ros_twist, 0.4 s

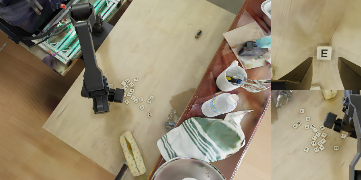R 254 -295 36, 0 0 -100, -93 -36 0, 28. Camera 470 -387 905, -12 21 -97, 86 51 1

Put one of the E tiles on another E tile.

twist: {linear: {x: 0.000, y: 0.000, z: -0.047}, angular: {x: 0.01, y: -0.02, z: -0.02}}
gripper: {position: 0.029}
